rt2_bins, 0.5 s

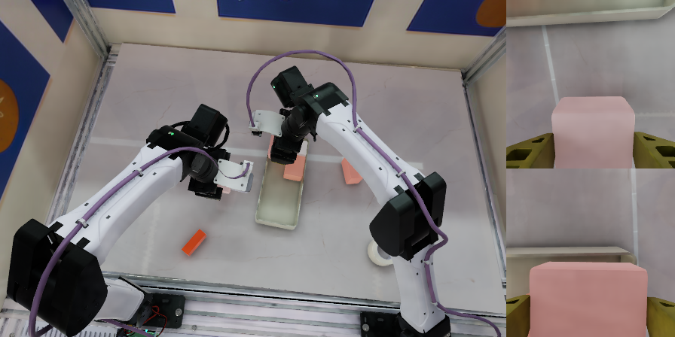R 417 8 89, 15 23 -96, 98 -12 13, 72. L 297 147 105, 15 -24 -96, -98 12 -18, 51. Camera 40 59 802, 38 2 -92, 8 -100 1

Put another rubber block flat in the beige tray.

0 128 131 128 128 128 128 92 128 128 128 128 128 128 148
